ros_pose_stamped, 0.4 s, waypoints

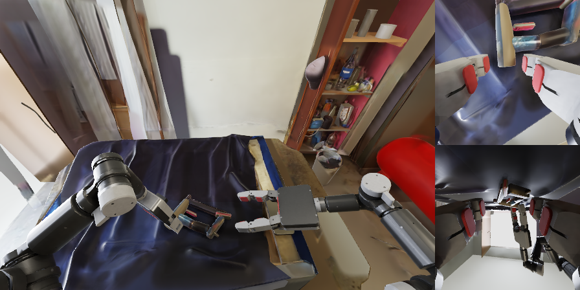R 448 -93 318, 15 90 -40, -99 16 -1, 106. L 431 183 277, 18 -12 -98, -56 -83 -1, 82. Base. Camera 75 1 986, 75 -1 -66, -1 -100 1
right_pose: {position: {x: 0.4481, y: -0.0927, z: 0.3185}, orientation: {x: -0.545, y: 0.637, z: 0.351, w: 0.418}}
right_gripper: {position: 0.1060}
left_pose: {position: {x: 0.4306, y: 0.1834, z: 0.2767}, orientation: {x: 0.950, y: -0.294, z: 0.105, w: 0.029}}
left_gripper: {position: 0.0817}
base: {forward: 0.0000, left: 0.0000, turn_left: 0.000}

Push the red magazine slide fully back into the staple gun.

right_pose: {position: {x: 0.4477, y: -0.0927, z: 0.3181}, orientation: {x: -0.545, y: 0.637, z: 0.351, w: 0.418}}
left_pose: {position: {x: 0.4271, y: 0.1973, z: 0.3195}, orientation: {x: 0.949, y: -0.295, z: 0.105, w: 0.029}}
left_gripper: {position: 0.1034}
